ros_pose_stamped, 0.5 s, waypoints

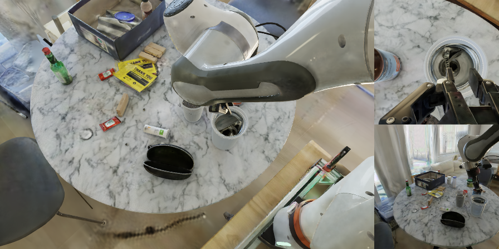R 371 -46 210, -32 -23 -92, -54 84 -2, 27. Camera 163 288 844, 34 -29 -89, -65 -76 0
pose: {position: {x: 0.3714, y: -0.0458, z: 0.2102}, orientation: {x: 0.272, y: -0.940, z: 0.068, w: 0.192}}
gripper: {position: 0.0267}

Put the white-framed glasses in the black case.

pose: {position: {x: 0.3660, y: -0.0564, z: 0.1518}, orientation: {x: 0.289, y: -0.932, z: 0.095, w: 0.197}}
gripper: {position: 0.0269}
